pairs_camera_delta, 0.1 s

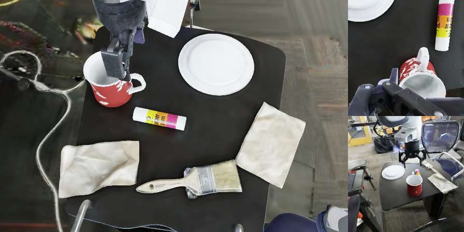R -80 -108 522, 0 44 90, -22 88 -43, 88. Camera 560, 1 -45 -90

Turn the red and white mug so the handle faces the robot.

position x=-2 y=+10 z=+7 rotation rx=-0.5 ry=+0.4 rz=+2.6
